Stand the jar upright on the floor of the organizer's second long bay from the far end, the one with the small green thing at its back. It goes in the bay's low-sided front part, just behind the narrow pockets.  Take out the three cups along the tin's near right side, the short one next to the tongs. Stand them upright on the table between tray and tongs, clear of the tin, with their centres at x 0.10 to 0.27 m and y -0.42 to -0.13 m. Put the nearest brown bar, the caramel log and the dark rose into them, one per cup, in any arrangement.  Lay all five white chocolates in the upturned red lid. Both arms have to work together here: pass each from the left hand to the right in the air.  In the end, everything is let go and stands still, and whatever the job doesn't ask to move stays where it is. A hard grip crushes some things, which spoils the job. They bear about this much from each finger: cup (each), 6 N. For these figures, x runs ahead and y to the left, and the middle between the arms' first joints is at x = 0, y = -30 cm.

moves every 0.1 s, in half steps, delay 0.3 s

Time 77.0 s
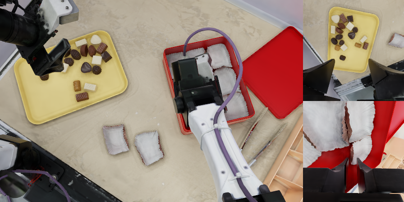C575 R549684294555577532580440506019 L442649320542588524552499415087

R509506504
R507504503
R504502502
R503502501
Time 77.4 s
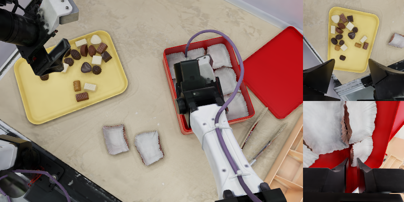C575 R550686294556577532580440506019 L442649320542588524552499415087

R504500500
R504500500
hold
hold
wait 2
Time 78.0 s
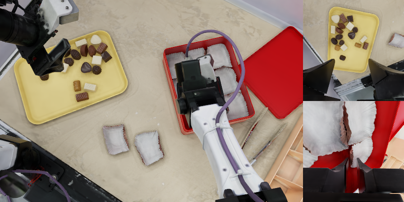C575 R551686295556577532580440506019 L442649320542588524552499415087

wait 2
R497500502501500502494
R497500502501500502494
R497500502501500502495
hold
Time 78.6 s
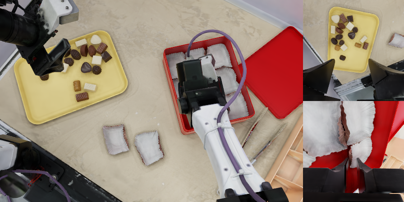C575 R552686294556577532580440505018 L442649320542588524552499415087

hold
hold
R498500501500500500492
R498500501500500500492
hold
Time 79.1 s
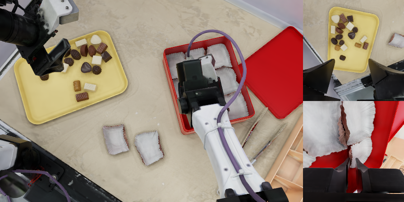C575 R552686294556577532580440505013 L442649320542588524552499415087

hold
hold
hold
R493498500
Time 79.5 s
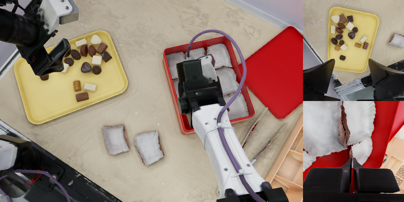C575 R551686294556577532580440505001 L442649320542588524552499415087

R486494497
R483492496
R482488495
R478472495
R475458497
R475444502
R478438499
R485426495
R489418490
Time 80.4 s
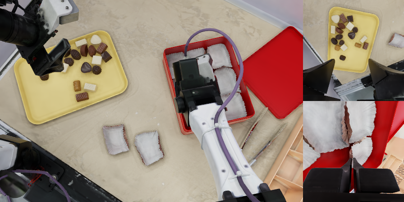C575 R549684295555577532580441506001 L442649320542588524552499415087

R493406488
R496396486
R498420485
R500446481
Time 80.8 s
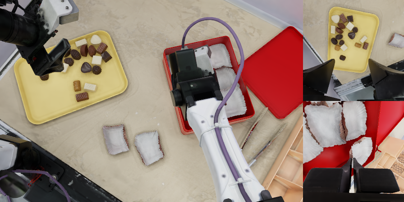C575 R547676296554577532581441505001 L442649320542588524552499415087

R501470478
R500478481
R500476488
R499476491
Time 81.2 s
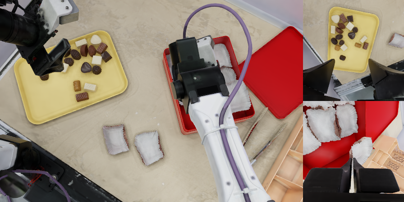C575 R546667296554578532581441505001 L442649320542588524552499415087

R498476494
R498476497
R502476499
R504478502506500498500
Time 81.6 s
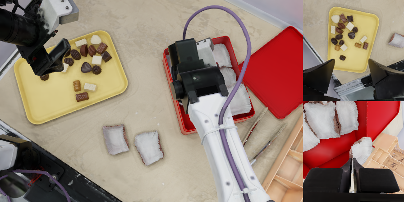C575 R546667295555578530580441507001 L442649320542588524552499415087

R505482504
R502492503
R502502503
R502508503
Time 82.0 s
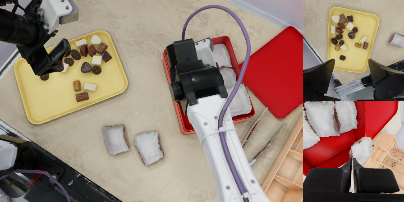C575 R546665294555577531580440506001 L442649320542588524552499415087

R502506503
R502506503
R501506502
R499506503
R499506503
R499506503
R499506503
R499506503
R498506501
R500506500
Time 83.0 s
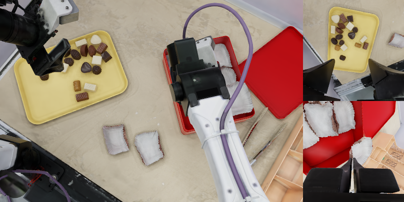C575 R546663294556577532580440505001 L442649320542588524552499415087

R500506500
R482506476
R465506451
R456506438498498501500
R444492426
R442476428508498502500
R453474433511502503500
R452480428508502502500
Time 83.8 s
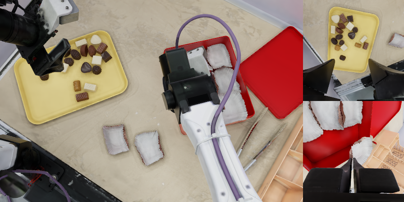C575 R542667289555578529579440510001 L442649320542588524552499415087

R453488426507504500500
R459494427
R456494419502504499500
R457490413502504499500
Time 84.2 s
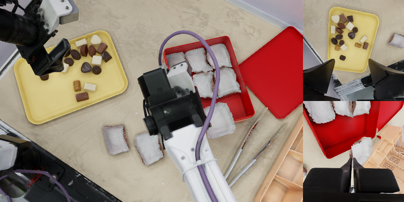C575 R533664279553578533580441511001 L442649320542588524552499415087

R466490415
R463488412501504497500
R465490411501504497500
R472492414
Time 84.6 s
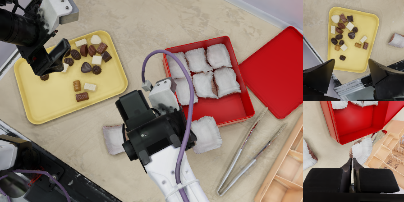C575 R524665270552578535580441512001 L442649320542588524552499415087

R468492409498504497500
R468492409500504496500
R474494414498504494500
R478506417498504494500
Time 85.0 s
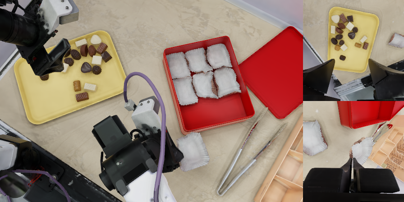C575 R516664260551578537580442513001 L442649320542588524552499415087

R483518421498506494500
R496538434497506495500
R503552448497506495500
R510564468498508497500
